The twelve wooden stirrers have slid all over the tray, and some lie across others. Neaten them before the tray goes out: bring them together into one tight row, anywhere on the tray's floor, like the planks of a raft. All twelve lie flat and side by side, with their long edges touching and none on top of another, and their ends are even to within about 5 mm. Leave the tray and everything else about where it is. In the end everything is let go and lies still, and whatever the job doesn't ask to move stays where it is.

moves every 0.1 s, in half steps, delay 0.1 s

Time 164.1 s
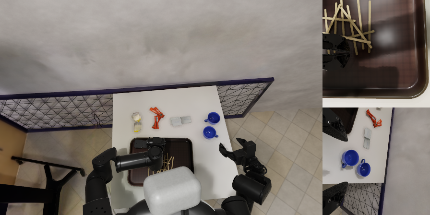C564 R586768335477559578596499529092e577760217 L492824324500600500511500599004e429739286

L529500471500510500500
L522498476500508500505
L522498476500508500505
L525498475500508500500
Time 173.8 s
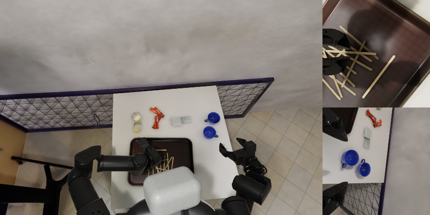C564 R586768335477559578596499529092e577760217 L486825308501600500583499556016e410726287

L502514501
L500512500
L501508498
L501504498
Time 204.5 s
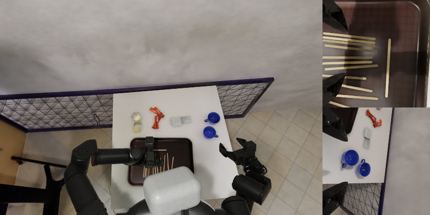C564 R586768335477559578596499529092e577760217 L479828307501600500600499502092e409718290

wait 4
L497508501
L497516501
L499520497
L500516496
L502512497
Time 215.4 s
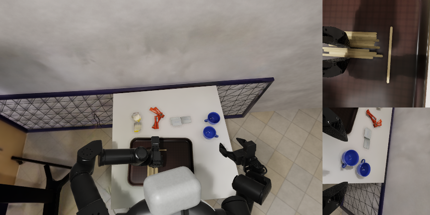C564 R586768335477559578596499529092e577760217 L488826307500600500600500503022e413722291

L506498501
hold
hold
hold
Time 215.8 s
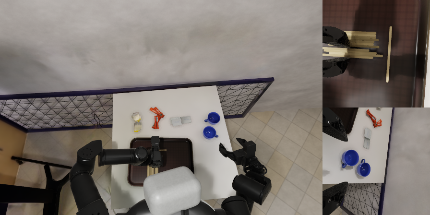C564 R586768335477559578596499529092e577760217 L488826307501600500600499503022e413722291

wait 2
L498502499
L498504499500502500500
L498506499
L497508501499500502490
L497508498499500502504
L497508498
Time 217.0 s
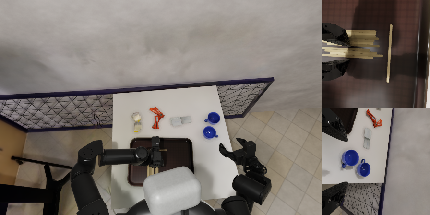C564 R586768335477559578596499529092e577760217 L488827307501600499600499502032e414722291

L498474503502500501492
L501490503500500500493
L497498501
hold
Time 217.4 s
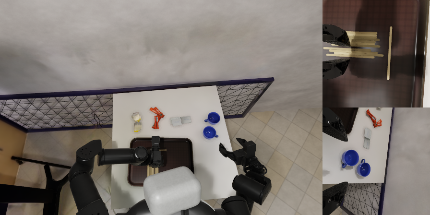C564 R586768335477559578596499529092e577760217 L488823307501600500600499502026e413721291

L496500502
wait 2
L500500512500484500500
L502500520500468500500
L505500522500462500500
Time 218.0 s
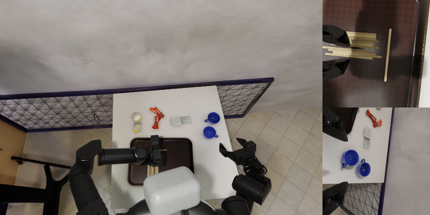C564 R586768335477559578596499529092e577760217 L488823309501600500600499510026e413722291

L507500519500460500500
L509500520500460500500
L511500516498462499500
L513500517498464499495
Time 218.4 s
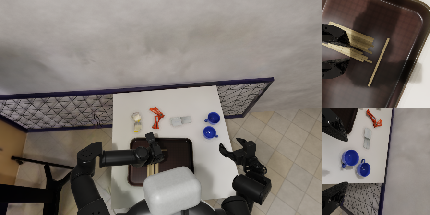C564 R586768335477559578596499529092e577760217 L489823313500600500592500538026e414725289

L511500521500462500495
L511500521501462498500
L510502518499462497500
L510502518498462499500
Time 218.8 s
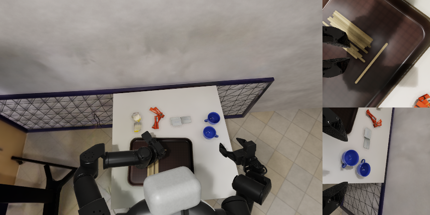C564 R586768335477559578596499529092e577760217 L490823318500600501578500562022e416729288

L509500520500462500500
L511500521500462500500
L510502518498462499500
L512502519499462497500
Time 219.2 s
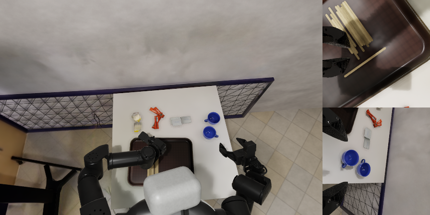C564 R586768335477559578596499529092e577760217 L491823323500600500558500582022e421733288

L511500521501462498500
L513500522500462500495e534508506
L513500522500462500495e535508508
L508500517501478498500
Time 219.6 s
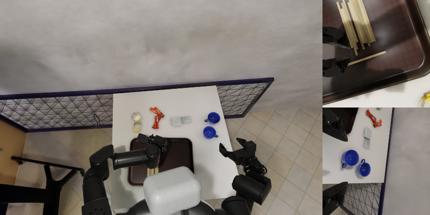C564 R586768335477559578596499529092e577760217 L493824327500600500533500595020e427735288

L507500511501480498500
L504502512500476500500
L511500513500476500500
L509502512500476500500
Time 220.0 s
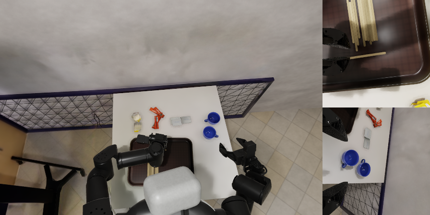C564 R586768335477559578596499529092e577760217 L493823331499600500516500599017e431737288

L509502512501476498500
L506502513501478498500
L506500509500484500500
L505500503500492500500
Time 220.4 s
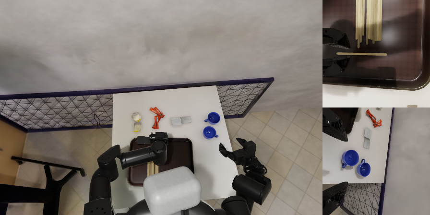C564 R586768335477559578596499529092e577760217 L494824333500600501500499600017e436738288

hold
hold
hold
L500508500
L502514501
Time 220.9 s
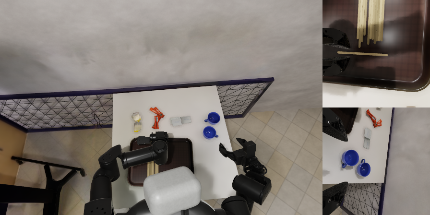C564 R586768335477559578596499529092e577760217 L495824334500600501498499600017e437739288

L503516499
L503508499
L501508498
L502510501
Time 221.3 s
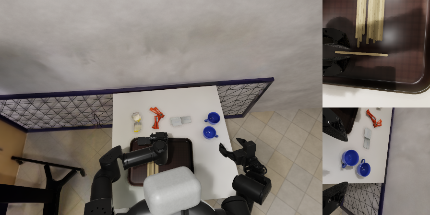C564 R586768335477559578596499529092e577760217 L495826334499600501498499600017e438740287

L503510499
L503508499
L503504499
hold
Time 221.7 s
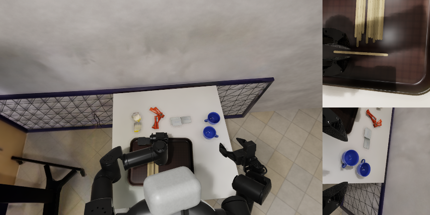C564 R586768335477559578596499529092e577760217 L495828334500600501498499600017e438740287

hold
hold
L501502498498502499483
L501502498498500499483
L498500496500500500489
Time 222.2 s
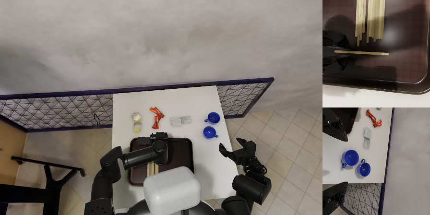C564 R586768335477559578596499529092e577760217 L495828334500600501499499600008e438740287

hold
L498500485
L498500473
L501500463
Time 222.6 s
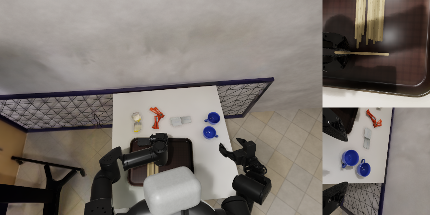C564 R586768335477559578596499529092e577760217 L495828332500600501498499600004e437741286

L502500459
L501500461
L500500465
L501500479
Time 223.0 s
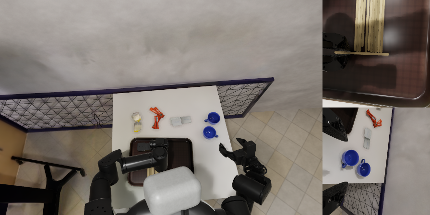C564 R586768335477559578596499529092e577760217 L495828325500600501498499600004e435743284

L502500485
L500500484
L499498490
L498498499
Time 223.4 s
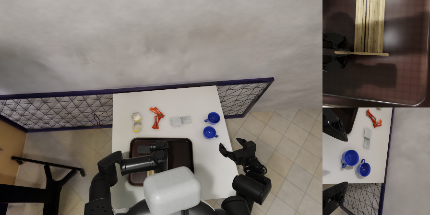C564 R586768335477559578596499529092e577760217 L495828321500600501498499600004e434743283

L499482506e499498502
L498466511e498490511
L503474511
L503486511
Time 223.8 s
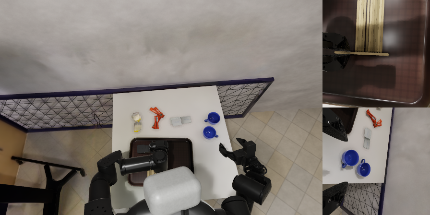C564 R586768335477559578596499529092e577760217 L495825322500600500499500600004e434743284

L501496503
L501496503
L501496503
L501496503
L501496503
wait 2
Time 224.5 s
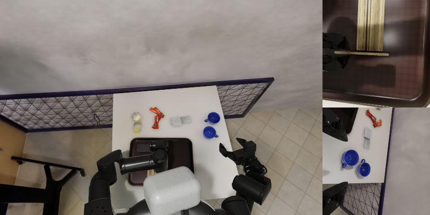C564 R586768335477559578596499529092e577760217 L495824322500600501499499600004e433742284

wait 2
L499498490500516500496
L498498480500532500496
L496498476500538500496
L498498476499538502496
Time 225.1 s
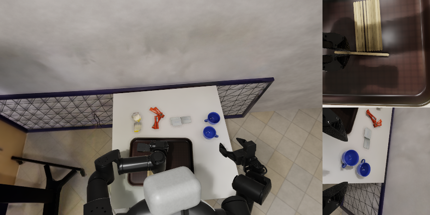C564 R586768335477559578596499529092e577760217 L495823320500600501513499599004e430741285

L498498476499540502496
L498500476500540500496
L496500476500538500496
L497500475500538500496e476472513
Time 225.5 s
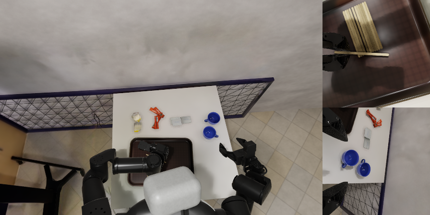C564 R586768335477559578596499529092e577760217 L495823315500600500540500591004e424737286

L496500476500540500496e479470515
L495502478502540501496
L497504477502538501496
L498504476500538500496
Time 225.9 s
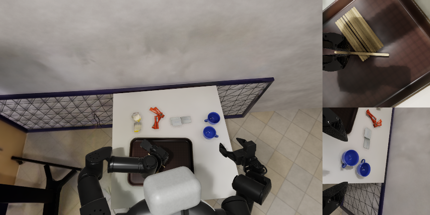C564 R586768335477559578596499529092e577760217 L495823309500600500564500576004e420732288

L498502476500538500496
L497502477500538500496
L500504477500540500496
L497506477500540500496
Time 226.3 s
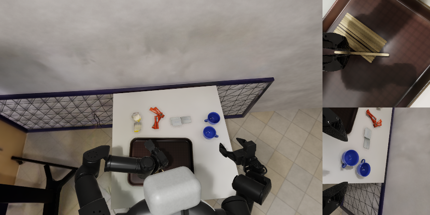C564 R586768335477559578596499529092e577760217 L495823304500600500583500555004e417728289

L497506477500538500496
L497506477500538500496
L499504478500536500496
L499504483500530500496
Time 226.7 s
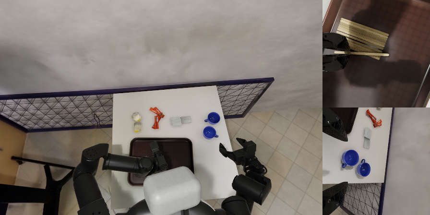C564 R586768335477559578596499529092e577760217 L494824299500600500595500530005e416725291

L499504486501524498496
L501506487501522498496
L500506484500522500496
L501504487500522500496
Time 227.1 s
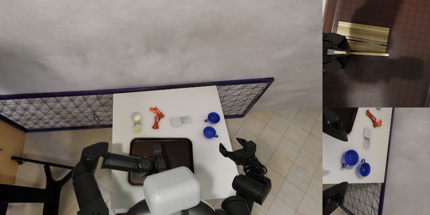C564 R586768335477559578596499529092e577760217 L494825296500600500599500513005e416723292

L502504489500518500496
L500502496500508500496
hold
hold
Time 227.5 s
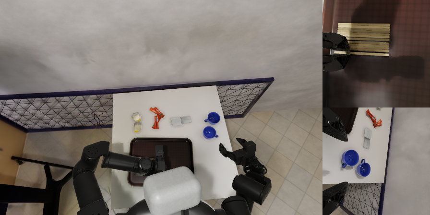C564 R586768335477559578596499529092e577760217 L493826294500600500600500503005e417722293

hold
L503504499
L503504499
L500506500
L501508498
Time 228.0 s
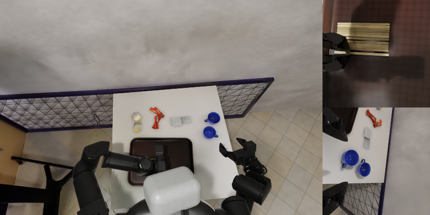C564 R586768335477559578596499529092e577760217 L494826294500600500600500503005e417722293

L501508498
L501508498
L501506498500502500514
L501504498500502500505
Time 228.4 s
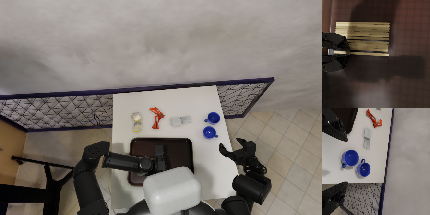C564 R586768335477559578596499529092e577760217 L494827294500600500600500503005e417722293

L501492498
L501480498
L490482508500500500528
L481490519500500500528
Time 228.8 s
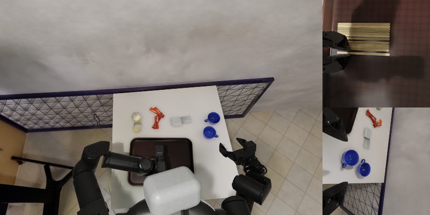C564 R586768335477559578596499529092e577760217 L493825294500600500600500502012e417721293

L476498520500500500540
L478502521500498500534
L477506519500498500540
L478508517500500500538
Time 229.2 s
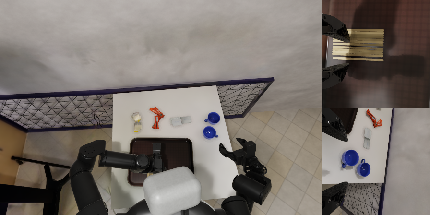C564 R586768335477559578596499529092e577760217 L489825298500600500600500502056e414719293

L484508511500500500526
L487508511500498500517e493506493
L488508509500500500508
L490508508
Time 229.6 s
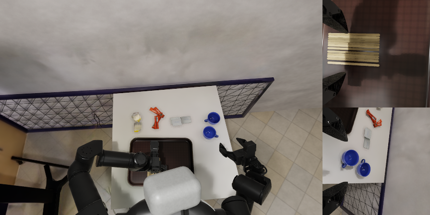C564 R586768335477559578596499529092e577760217 L486827300500600500600500502089e412719292

L492508509
L490508508
L491506506
L495504504
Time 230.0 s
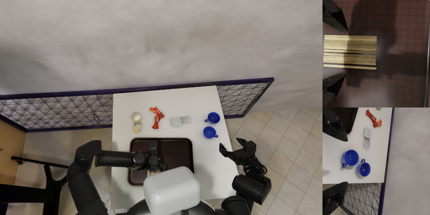C564 R586768335477559578596499529092e577760217 L484828301501600500600499502091e411719291

hold
hold
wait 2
L499508502
L499516502500498500500
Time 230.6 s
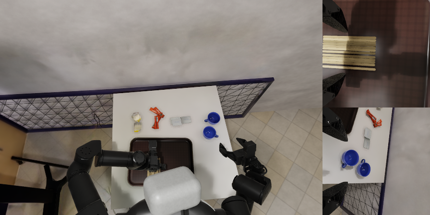C564 R586768335477559578596499529092e577760217 L484828302501600500600499502091e411719291

L499520497
L500518496
L501512498
L503506499
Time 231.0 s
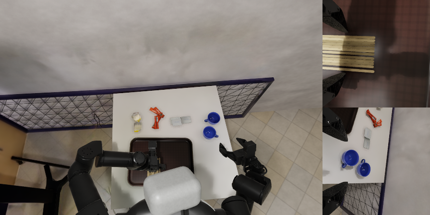C564 R586768335477559578596499529092e577760217 L484832302500600500600500503091e412720291

L503498499500500500492
L501494498500500500492
L501490498500500500485
L500490500500500500489
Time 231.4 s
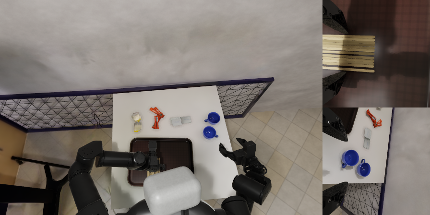C564 R586768335477559578596499529092e577760217 L484831302501600500600499502085e412720291

L500492500500498500485
L498492499499498502489
L498496499499500502488
L500498500500500500492
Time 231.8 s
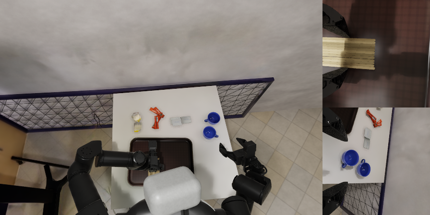C564 R586768335477559578596499529092e577760217 L484830302500600500600500503071e412720291

L501500498500500500494
L499500497500500500495
L499500497500500500495
L499500497500500500505
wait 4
L500500500500500500514
